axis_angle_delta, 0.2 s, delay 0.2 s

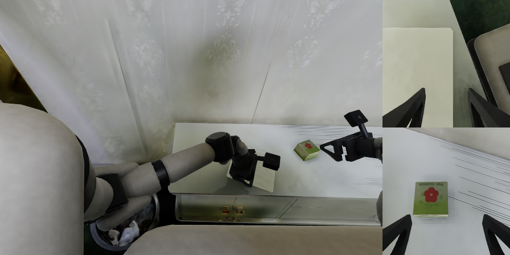R 480 -426 539, 68 23 -70, 34 -94 2, 79. L 390 -141 465, -18 -44 -88, -93 37 0, 47. Base. Camera 67 58 1044, 70 0 -72, 1 -100 0

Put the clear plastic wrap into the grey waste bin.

right position: -0.6 -1.0 0.9; rotation: 0.12 0.32 0.94 0.3; gripper: 8.0
left position: -0.1 -0.1 -0.4; rotation: -0.80 0.00 -0.60 0.1; gripper: 4.6
base: 0.0 0.0 0.0
